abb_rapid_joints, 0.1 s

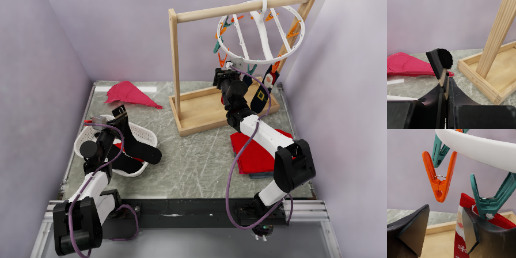R joints 26 91 67 34 21 -4, 481 -134 349, 98 9 15, 9 -100 1, 46. L joints 12 55 11 57 29 -15, 318 278 232, 93 -29 20, -33 -93 15, 4. Camera -176 5 957, 52 -2 -85, 0 -100 2
T_ROB_R: MoveAbsJ [26.3,91.3,66.9,33.8,21.0,-4.0], vmax, fine, tool0;
T_ROB_R: g_MoveTo 45.9;
T_ROB_L: MoveAbsJ [11.8,55.2,10.8,57.0,28.6,-14.9], vmax, fine, tool0;
T_ROB_L: g_MoveTo 4.4;

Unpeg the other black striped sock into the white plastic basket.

T_ROB_R: MoveAbsJ [26.0,90.3,67.9,35.7,20.6,-5.3], vmax, fine, tool0;
T_ROB_R: g_MoveTo 45.4;
T_ROB_L: MoveAbsJ [23.0,63.5,10.5,60.4,37.3,-19.3], vmax, fine, tool0;
T_ROB_L: g_MoveTo 0.0;
